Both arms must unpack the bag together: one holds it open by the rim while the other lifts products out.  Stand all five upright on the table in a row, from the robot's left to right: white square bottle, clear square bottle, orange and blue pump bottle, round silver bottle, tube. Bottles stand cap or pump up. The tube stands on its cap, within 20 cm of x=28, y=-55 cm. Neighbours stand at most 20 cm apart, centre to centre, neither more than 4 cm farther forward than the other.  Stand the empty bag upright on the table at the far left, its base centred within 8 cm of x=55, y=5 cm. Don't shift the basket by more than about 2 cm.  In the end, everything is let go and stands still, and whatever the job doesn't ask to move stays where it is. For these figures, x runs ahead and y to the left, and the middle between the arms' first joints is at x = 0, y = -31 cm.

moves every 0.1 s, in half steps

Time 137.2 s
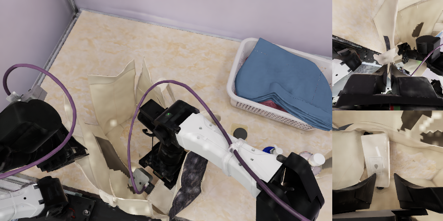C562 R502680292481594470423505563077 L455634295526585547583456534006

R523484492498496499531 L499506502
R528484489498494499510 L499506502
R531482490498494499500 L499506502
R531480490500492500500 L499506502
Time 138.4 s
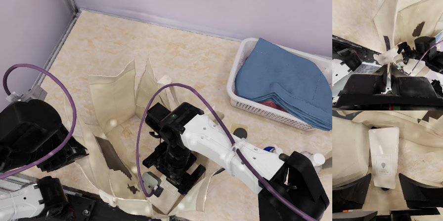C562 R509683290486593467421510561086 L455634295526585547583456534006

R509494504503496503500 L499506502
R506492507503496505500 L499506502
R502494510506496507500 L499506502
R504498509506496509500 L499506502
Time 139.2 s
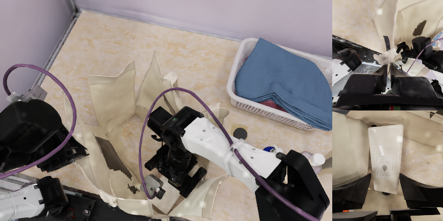C562 R510687290486593466421510561086 L455634295526585547583456534006

R501504514509496512500 L497506503
R502502516509496512500 L497506503
R501500518509496512500 L497504503
R501500520511494512500 L497504505
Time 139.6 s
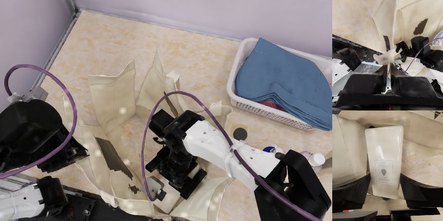C562 R509690289484593467421508561086 L456635295526585546583456534006

R501502520512494514500 L495504505
R502496522511494512500 L495502505
R500496523511494512500 L495502505
R498496525513494511500 L494502508
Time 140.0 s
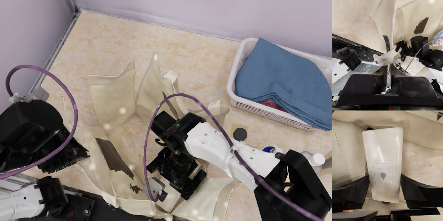C562 R509692289482593468421506561086 L456635294527585545583456534006

R500496523513494511500 L494500508
R500492523513494509500 L494500508
R502488522511494510500 L494500508
R502486522510496508500 L494498508
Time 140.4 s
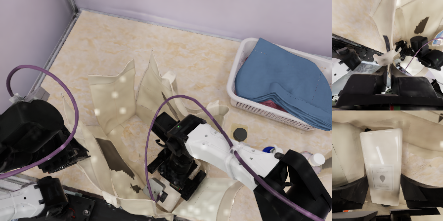C562 R509693289481593469420504560086 L456635294526586544583456535006

R502486522510494508500 L496498507
R503486522510494508500 L496498507
R502486518508494506500 L496498509
R501488512507496504500 L494498508
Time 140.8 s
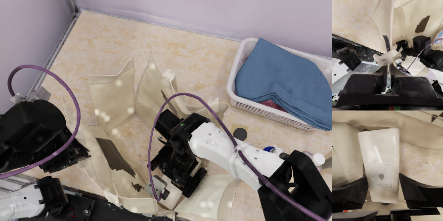C562 R509692292478593472420500560086 L456635294526586545583457535006

R501492504 L493496506
R501496498 L495496503
R501498496 L495496503
R502500493 L495496503
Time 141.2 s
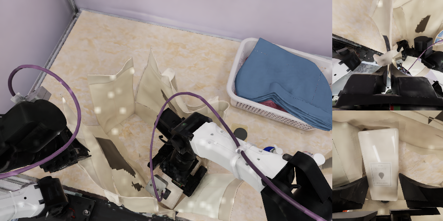C562 R509691293478594473419498559086 L456635295525586545583457535006

R500500494 L495496505
R500500494 L495496503
R500500494 L495496503
R503500495 L495496503
R503500495 L495496503
R503500495 L497496503
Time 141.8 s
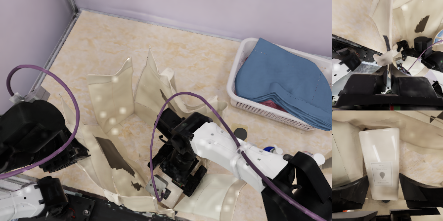C562 R509691293478594473419497559086 L456635295525585546583457535006

R503500495 L499498502
R503500497
R503500497
R503502497
R503502497
R503500497
R503500497
R503500497498500499460
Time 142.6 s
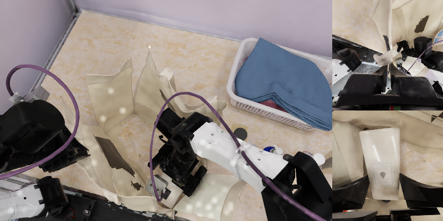C562 R509691293478594473419498559082 L456635295525585546583457534006

R501502498498500499460
R500500498498500500460
R500500498498500500460
R500500498498500500460
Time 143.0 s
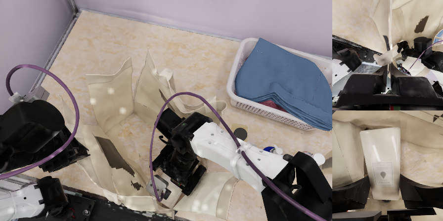C562 R510691293478594473419498559077 L456635295525585546583457534006

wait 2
R496492501502498500490
R495484503504496499490
R486462512512494499490
R480438519518492498490
R456402540533490502490
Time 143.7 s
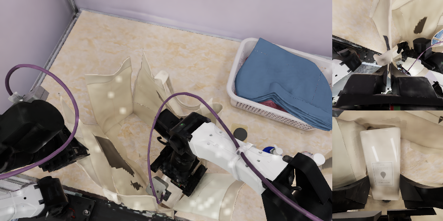C562 R510689293483595475418501557077 L456635295525585547583457534006

R434374556546492509490
R408350575559500520490 L501502496
R394334585566508531490 L503502495
R399310583574516547490 L503502495
